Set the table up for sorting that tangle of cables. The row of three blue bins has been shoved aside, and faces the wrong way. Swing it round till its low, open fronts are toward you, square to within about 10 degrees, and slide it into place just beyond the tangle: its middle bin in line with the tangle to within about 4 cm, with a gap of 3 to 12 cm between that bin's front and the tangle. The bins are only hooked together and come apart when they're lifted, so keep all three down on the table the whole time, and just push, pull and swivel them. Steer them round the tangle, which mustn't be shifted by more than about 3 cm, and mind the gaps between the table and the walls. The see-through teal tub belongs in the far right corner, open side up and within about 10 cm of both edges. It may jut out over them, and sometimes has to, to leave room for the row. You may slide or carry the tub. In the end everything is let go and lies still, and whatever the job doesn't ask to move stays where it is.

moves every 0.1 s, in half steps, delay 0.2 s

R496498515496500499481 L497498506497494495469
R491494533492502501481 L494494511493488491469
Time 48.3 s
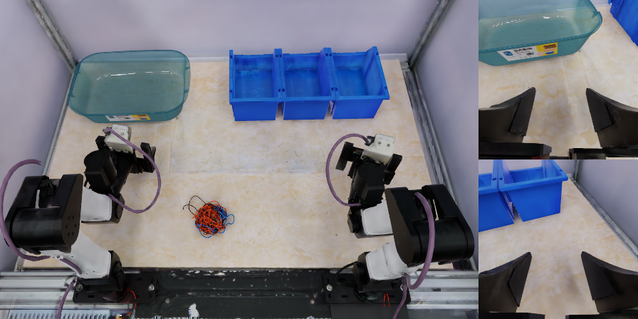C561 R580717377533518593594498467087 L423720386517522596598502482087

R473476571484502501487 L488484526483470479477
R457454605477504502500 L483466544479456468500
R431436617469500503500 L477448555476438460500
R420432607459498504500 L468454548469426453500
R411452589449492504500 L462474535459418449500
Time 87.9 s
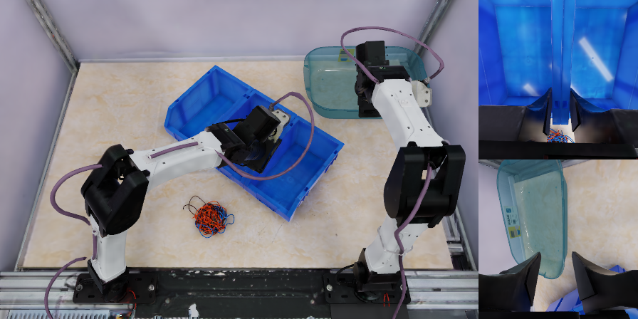C561 R584695403552575540495550413054 L507718371534581548581500442026

L432504558493428505490
L441504543493444505490
L443504538493448503490
L446504534493452503490
L448504534493454503490
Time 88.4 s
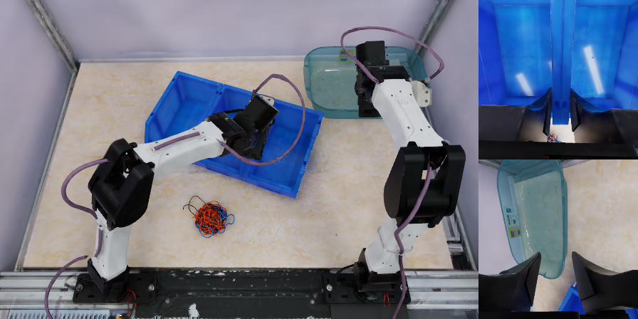C561 R584695403552575540495550413054 L503718379520581554594500465026

L453504529495458503490
L454504525495462503490
L454504523495464503490
L455504525493466503490
L455504525495466503490
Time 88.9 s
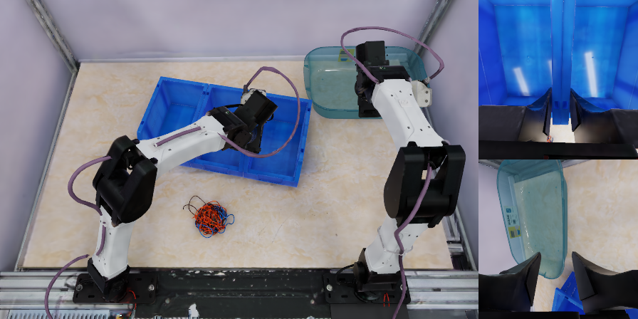C561 R584696403552575540495550413054 L500718383512582557598500480026

L455504525495468503490
L456504521495470503490
L461504518495474503490
L461504514495476503490
L464504510495480503490
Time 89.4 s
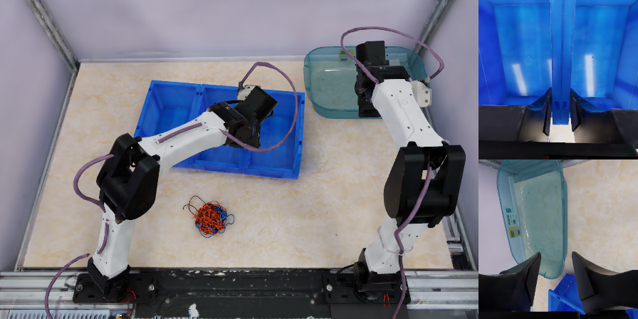C561 R584696403552575540495550413054 L498718386507582557599500488026

L466504511495480503490
L466504509495482503490
L468504507495482503490
L475504504497488504490
L484504498497494504490
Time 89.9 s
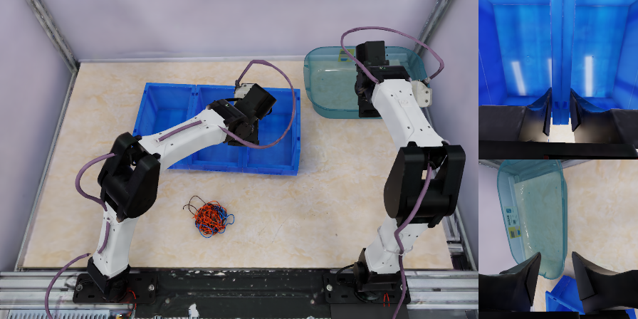C561 R584695403553575540495550413054 L496718387503582557600500495026

L495504495
L499504494
L499504494
L499504494
L499504494497504504531
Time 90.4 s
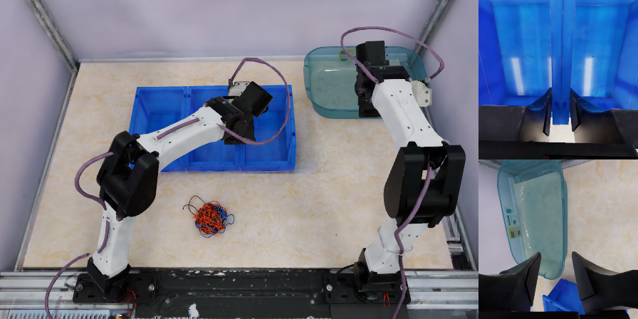C561 R584695403553575540495550413054 L494718388501582557600500499026

L499504494497504504531
L499504494497504504530
L508496501
L513490506507504497500
L513488508507504497500
L513488508507504497500
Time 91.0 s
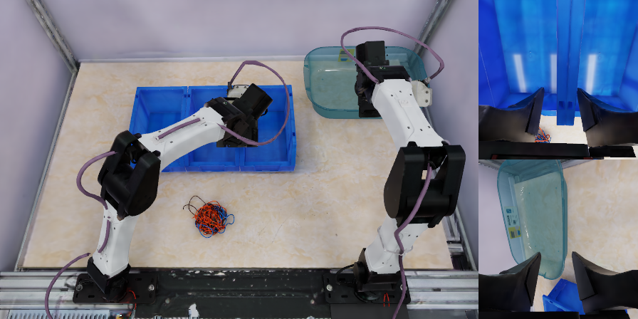C561 R584695403553575540495550413054 L492720386498584554600503500056

L514478504507504497512
L512468502505504497512
L509440493505502497509
L508412487505502497500
L495382481507498493500
L480362473507496491500
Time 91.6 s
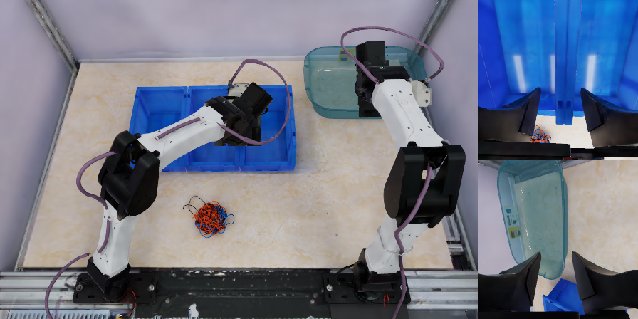C561 R584695403553575540495550413054 L493718387499584554600502499068

L440360480510488485500
L412362496513480480500
L385392512516472476500
L362432525512468476500
L389470521507474481500
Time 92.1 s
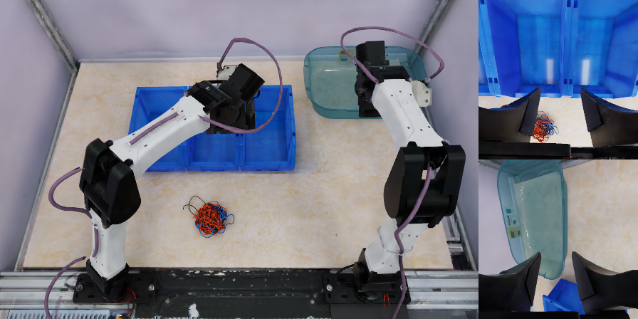C561 R584695403553575540495550413054 L484694386502579561600494504068

L432482520507484481500
L482484511507494483500
L503486505504500485500
L512482500504502486500
L508482499504502488500
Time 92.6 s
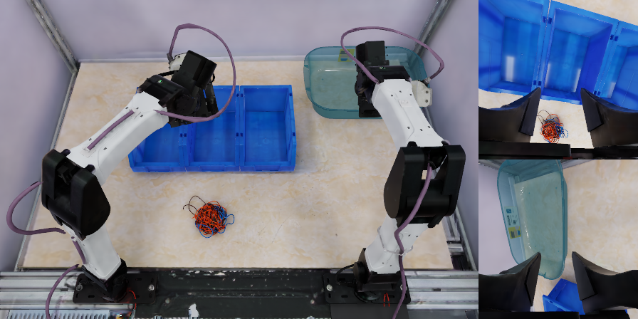C561 R584695403553575540495550413054 L467693390497578562598490518068

L507482497504502488500
L505482497504500490500
L504482499504500490500
L502486500503500494500
L502494500
